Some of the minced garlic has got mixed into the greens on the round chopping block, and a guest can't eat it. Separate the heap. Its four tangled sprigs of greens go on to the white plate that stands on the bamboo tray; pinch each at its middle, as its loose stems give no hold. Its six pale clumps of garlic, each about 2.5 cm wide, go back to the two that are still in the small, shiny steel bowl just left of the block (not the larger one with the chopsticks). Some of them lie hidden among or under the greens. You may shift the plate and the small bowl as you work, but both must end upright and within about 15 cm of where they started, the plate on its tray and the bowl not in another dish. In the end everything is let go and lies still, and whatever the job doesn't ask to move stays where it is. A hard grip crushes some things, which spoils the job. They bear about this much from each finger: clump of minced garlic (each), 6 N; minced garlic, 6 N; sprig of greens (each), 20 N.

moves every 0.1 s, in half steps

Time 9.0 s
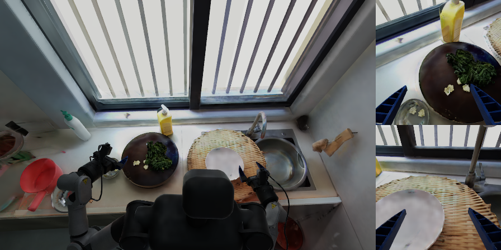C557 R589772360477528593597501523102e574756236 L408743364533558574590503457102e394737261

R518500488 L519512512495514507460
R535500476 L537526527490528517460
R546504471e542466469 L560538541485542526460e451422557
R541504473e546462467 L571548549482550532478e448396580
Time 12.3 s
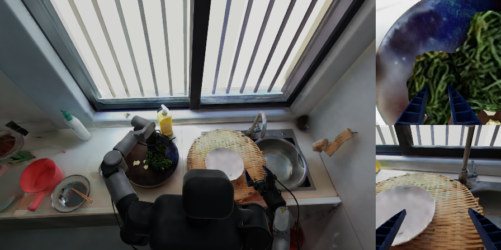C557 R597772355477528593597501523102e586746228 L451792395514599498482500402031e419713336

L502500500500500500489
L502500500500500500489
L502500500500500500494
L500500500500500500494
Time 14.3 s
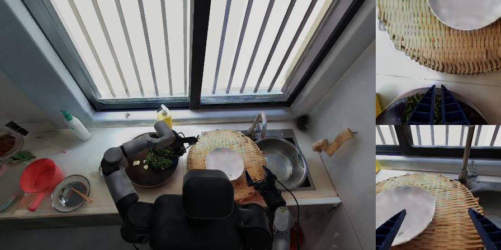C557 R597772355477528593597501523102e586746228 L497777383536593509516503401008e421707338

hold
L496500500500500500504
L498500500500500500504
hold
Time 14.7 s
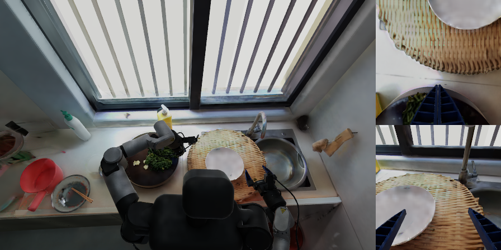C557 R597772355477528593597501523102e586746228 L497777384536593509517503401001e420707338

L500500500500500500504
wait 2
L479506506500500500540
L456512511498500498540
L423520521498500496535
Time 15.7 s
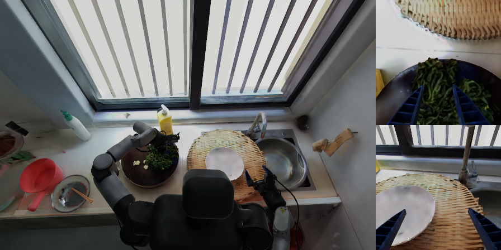C557 R597772355477528593597501523102e586746228 L471783390539592507514501401046e410710331

L442514515
L473504507
L490500503
hold
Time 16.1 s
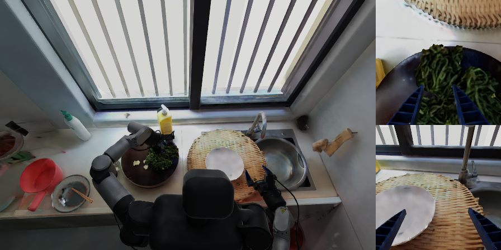C557 R597772355477528593597501523102e586746228 L466785391540592506514501401046e409711330

hold
L506514499498500498500
L510530499
L512536499
L510534499
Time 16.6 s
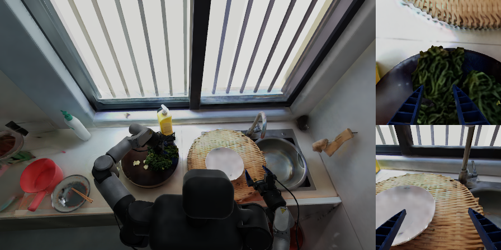C557 R597772355477528593597501523102e586746228 L468790391541591506515500401046e410713330

L512530499500500500494
L512528499500500500494
L506518501500500500489
L500508500500500500489
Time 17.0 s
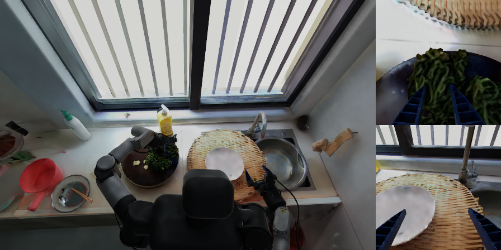C557 R597772355477528593597501523102e586746228 L469794391541591506515500401038e411715331

L500502502500500500489
L500500500500500500489
L500500500500500500489
L500500500500500500489
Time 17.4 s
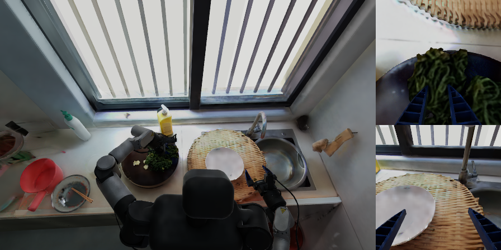C557 R597772355477528593597501523102e586746228 L469794391541591506515500401030e411715331

L500500500500500500494
L500500500500500500494
L500470500500498500494
L500440500500498498504
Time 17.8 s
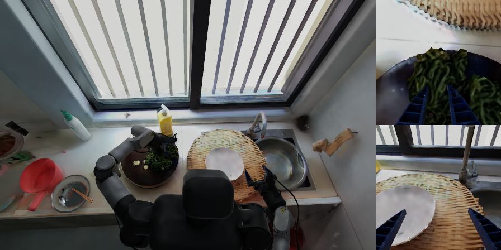C557 R597772355477528593597501523102e586746228 L469791391541591505515499401030e411714330

L520404500503492494500
L537386494503486492500
L583422482505490493500
L616470471505492495500
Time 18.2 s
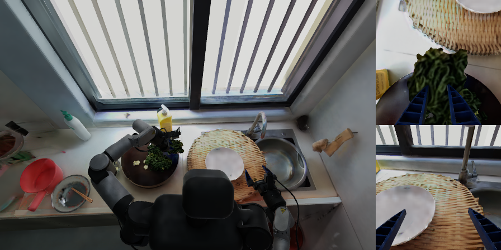C557 R597772355477528593597501523102e586746228 L481774389544589511525500403030e409707330

L636502458503494494500e537526527
L634510459503494494500e547534530
L636512460503494492500
L634512459503492492500
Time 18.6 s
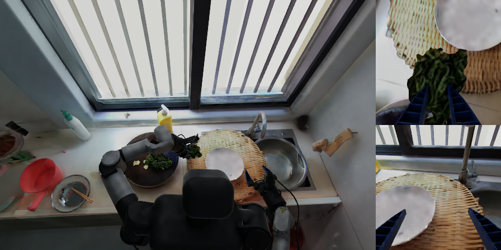C557 R597772355477528593597501523102e586746228 L508776381547587516533500406030e420713336

L634512457503492494500
L636514458503494494500
L636514458503496494500e598542524
L634514459501494494500e605546516
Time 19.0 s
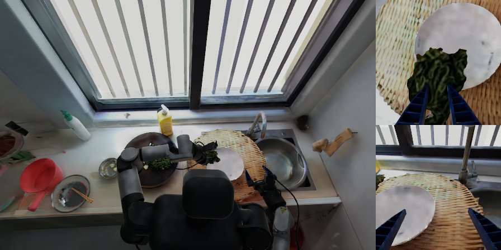C557 R597772355477528593597501523102e586746228 L535779374549585521539500408029e438719342

L629526463501490492500
L625540466503490494500
L590572474
L560594487
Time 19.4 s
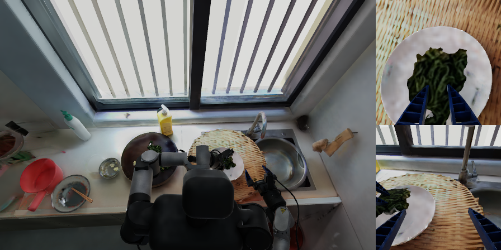C557 R597772355477528593597501523102e586746228 L557790368551582525544500410029e456727341

L522586499
L509560495
L502528498
L500510498
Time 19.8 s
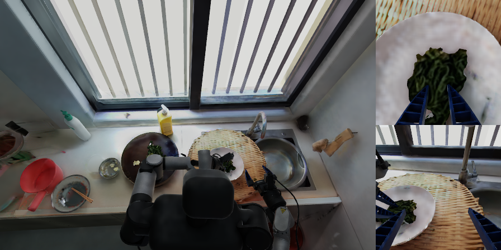C557 R597772355477528593597501523102e586746228 L558800368550583524544500410029e460732339

hold
hold
hold
L502498500500500498518
L502496500500500498518
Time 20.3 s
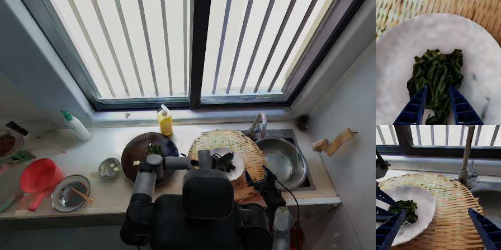C557 R597772355477528593597501523102e586746228 L559800368551583524544500410040e460732339

L490470501500504502512
L480442502497506506500
L447420508499510508500
L416416508499514510500
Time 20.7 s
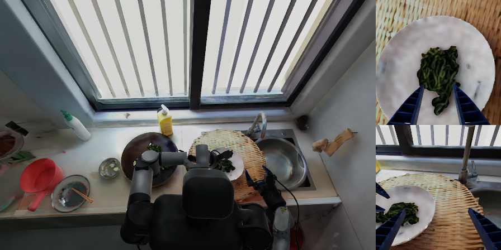C557 R597772355477528593597501523102e586746228 L554791367549585520539499408046e456726342

L386444513499512512500
L376468510499512510500
L364488508497510510500
L364492508497510510500e396494474
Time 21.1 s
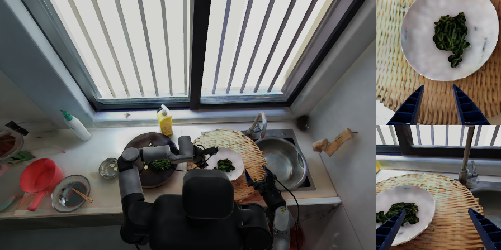C557 R597772355477528593597501523102e586746228 L525782369543589514528501404046e434718341

L364494508497510510500e401494466
L366494506497508510500
L364494508497508510500
L364494506497510510500
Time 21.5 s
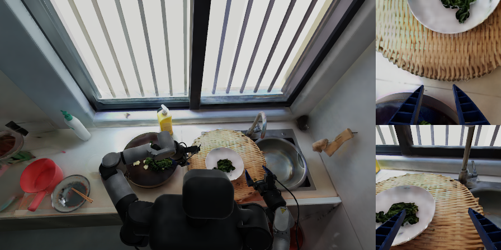C557 R597772355477528593597501523102e586746228 L498781371538592509520501402046e415714334

L362498506497510510500
L364500506497510510500
L366506506497508510500
L368508507497508510500
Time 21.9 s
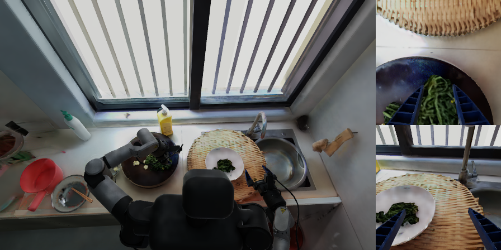C557 R597772355477528593597501523102e586746228 L474781372533594504511501401046e404710325

L395508504497506510500
L421506505497502506500
L464504502
L486502500
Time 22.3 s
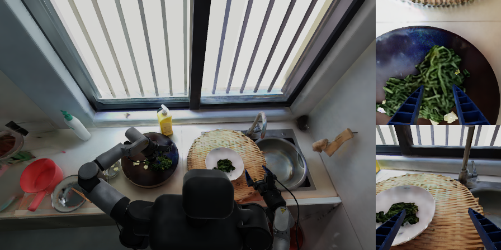C557 R597772355477528593597501523102e586746228 L458783372529596502508500400046e399707320

hold
hold
L502522498
L506546499500500502500
L508554497500500502494
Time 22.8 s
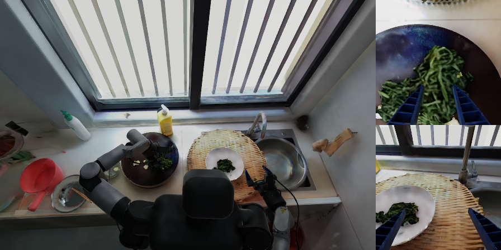C557 R597772355477528593597501523102e586746228 L459788373528596502508500400046e399709321

L510546497500500502494
L504526498500500500489
L502510498500500500489
L498502500500498500489
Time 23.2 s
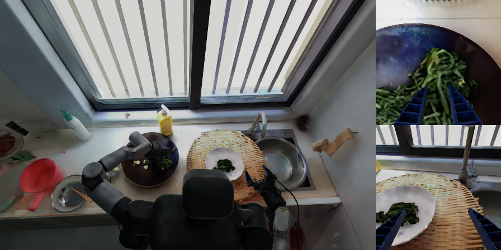C557 R597772355477528593597501523102e586746228 L460793372528596502508500400033e400712321

L498500500500500500489
L500500500500500500489
L498500500500500500489
L498500500500500500494
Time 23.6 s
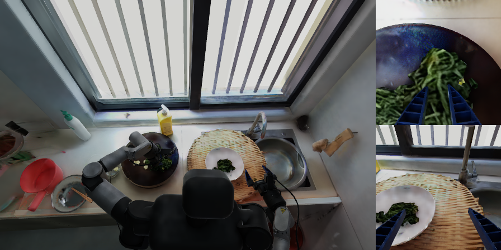C557 R597772355477528593597501523102e586746228 L460792372528596502508500400030e400712321

L500500500500500500494
L500500500500500500494
L500500500500500500504
L500472500500498498500
L500442500
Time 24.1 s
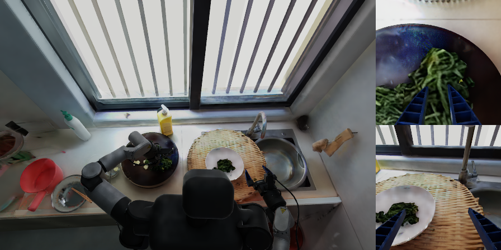C557 R597772355477528593597501523102e586746228 L460789372528596502509499400030e400711321

L536422506503490492500
L572420506506484487500
L608452505506488487500
L628484507505490489500
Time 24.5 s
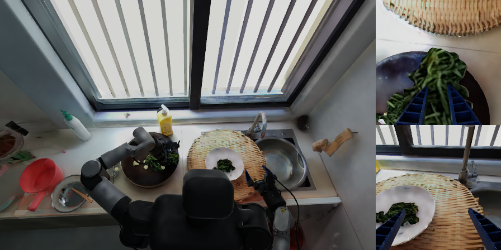C557 R597772355477528593597501523102e586746228 L475778373535593508521501402030e403708324

L641502502503492488500
L637506502503490488500
L637508500503490488500
L637506500505492491500
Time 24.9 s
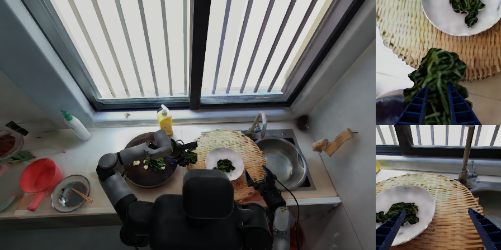C557 R597772355477528593597501523102e586746228 L503779374542590514530501404030e417715334

L637506502505490491500
L639506502503490488500e597546534
L637508502503490488500e602548524
L637508502503488488500
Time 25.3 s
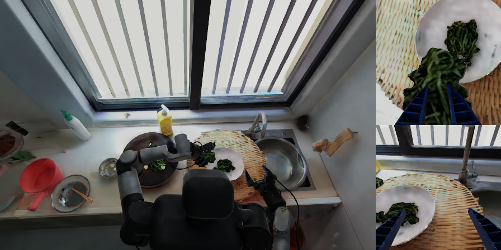C557 R597772355477528593597501523102e586746228 L527781375547586519537501407030e434722340

L631522501503490490500
L629536501503490490500
L591566501501494494500
L557588499e559554477
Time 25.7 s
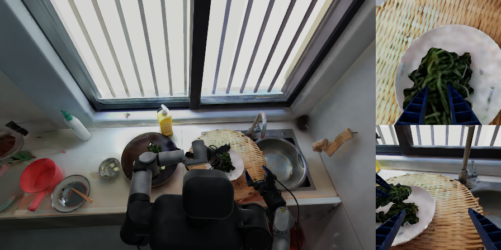C557 R597772355477528593597501523102e586746228 L553790376551582524543500410030e454730340

L520582500e531546477
L511558495
L502526500
L500510498
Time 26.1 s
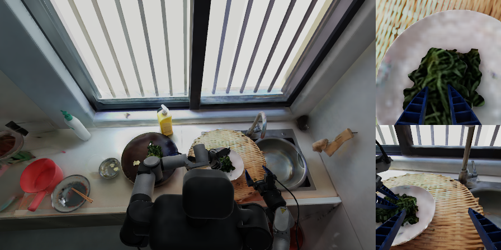C557 R597772355477528593597501523102e586746228 L554800376550583524544499410030e458735337

hold
hold
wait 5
L500498500500500500517
L500496500500500500517
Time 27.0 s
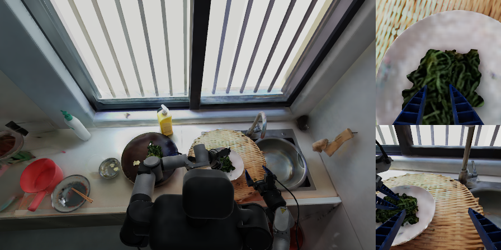C557 R597772355477528593597501523102e586746228 L555800376551583524543499410040e457735338

L490466501502512502511
L480438500502524502500
L439420507504538504500
L403420505503548506500
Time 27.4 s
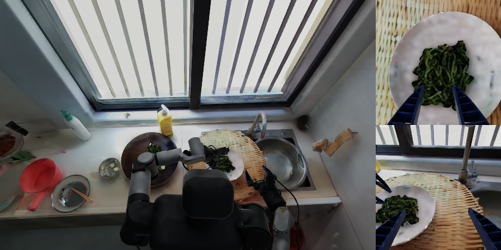C557 R597772355477528593597501523102e586746228 L547789374552584512521502402046e450729340

L372446511501546506500
L364472508501544506500
L357492503501540506500
L359494501502540504500
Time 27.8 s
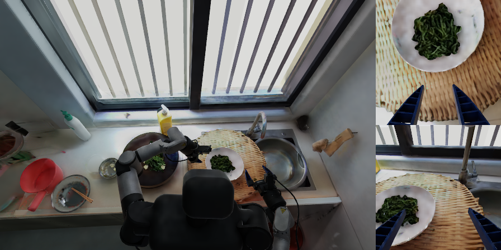C557 R597772355477528593597501523102e586746228 L519784374550586496486504401046e432722339

L357496501499540506500
L356494505499540506500
L359492503499540506500
L357494503501540506500
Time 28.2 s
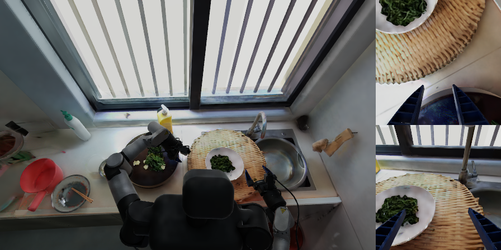C557 R597772355477528593597501523102e586746228 L490783374542589481454503411046e421719336

L359496503501540506500
L357498503499540506500e474458495
L361500502499540506500e482436502
L357504503501540508500
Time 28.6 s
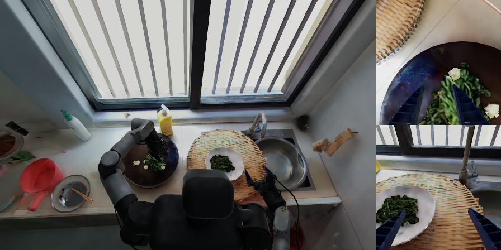C557 R597772355477528593597501523102e586746228 L462784374532590470428502431046e416711335

L385506503501530508500
L415504504501520508500
L458500501500510504500
L484496500
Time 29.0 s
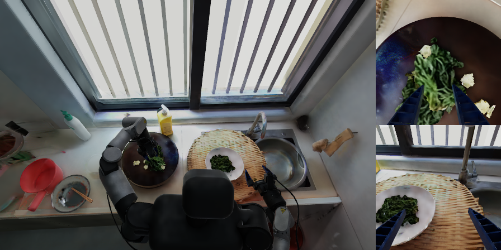C557 R597772355477528593597501523102e586746228 L447785375524591467420500441046e417705336

L498496500
hold
hold
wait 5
L504516496
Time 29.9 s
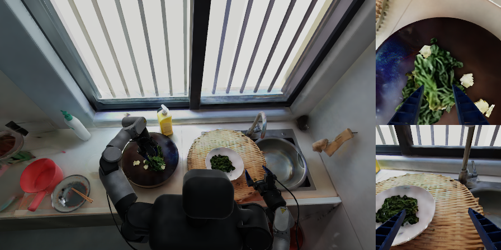C557 R597772355477528593597501523102e586746228 L447785375524591467420500440046e417705336

L507532495502498500500
L509540491
L507538491
L507532491498500500494e506500503
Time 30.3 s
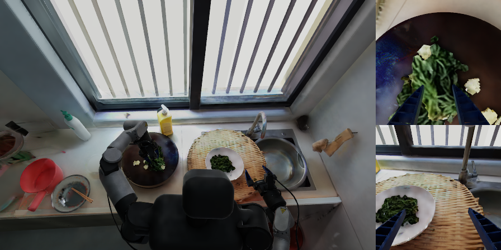C557 R597772355477528593597501523102e586746228 L449792373525591468420500439045e417707336

L509530489498500500494e507496505
L502516496500500502489
L504506496500500500489
L506500501500500500489
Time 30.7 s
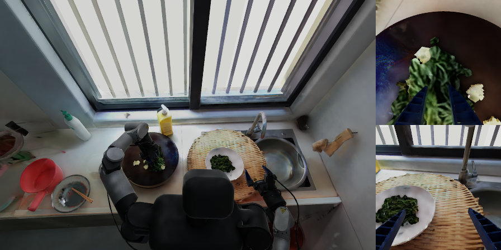C557 R597772355477528593597501523102e586746228 L449794372525591467421500439032e417706336

L504500500500500500489
L502500500500502500489
L502502498500502500489
L502502500500500500494
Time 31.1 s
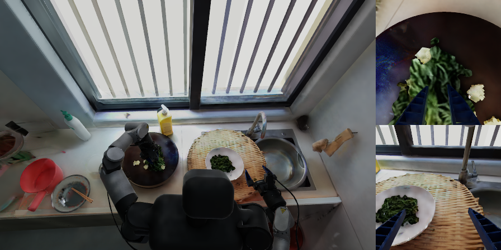C557 R597772355477528593597501523102e586746228 L449794372525591467420500440029e418706336

L500502500500500500494
L500500500500500500494
L500468500500494498504
L500436500500486498500
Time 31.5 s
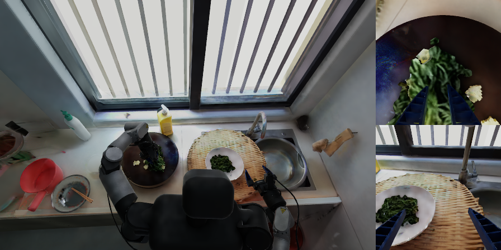C557 R597772355477528593597501523102e586746228 L449791372526591468423500437029e416705335

L541428509501464494500
L585438512499446492500
L617464512499452492500
L631484513501460492500
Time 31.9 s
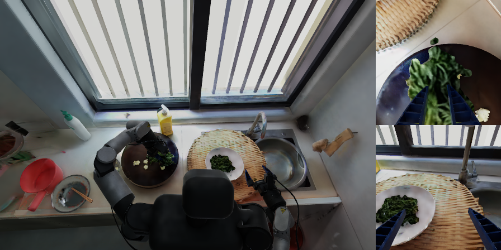C557 R597772355477528593597501523102e586746228 L467781375539589479450502414029e414698334

L644496511501460492500
L644500509499456492500
L640502508499456494500
L638502508499456494500
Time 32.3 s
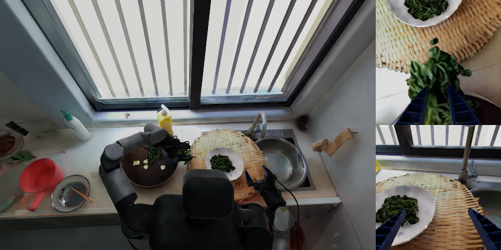C557 R597772355477528593597501523102e586746228 L497781378549587494483503401029e421697338

L640500508499458494500e555508527
L638500510499456494500e567508528
L644498509501456490500
L642500509501458494500
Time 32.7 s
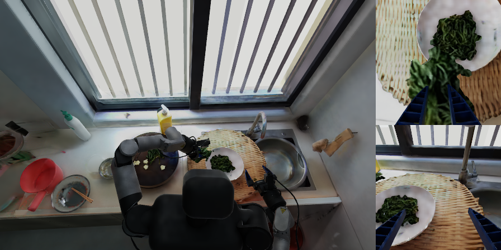C557 R597772355477528593597501523102e586746228 L526782381553584511519501402029e436697343

L638512508500460496500
L636518512502460496500e628510511
L600556508502474498500e598554504
L574584503500488496500
